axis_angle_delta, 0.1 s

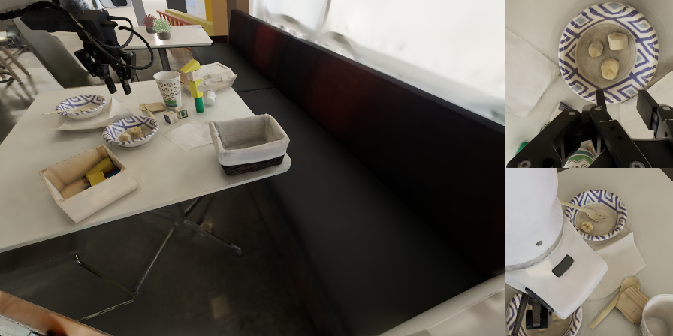R 544 -27 146, -1 -1 -100, -21 98 -1, 37. Camera 113 -508 381, 71 17 -69, 27 -96 3

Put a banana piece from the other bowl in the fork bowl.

position: 0.8 0.3 -3.0; rotation: 0.63 -0.47 0.62 0.8; gripper: 3.8
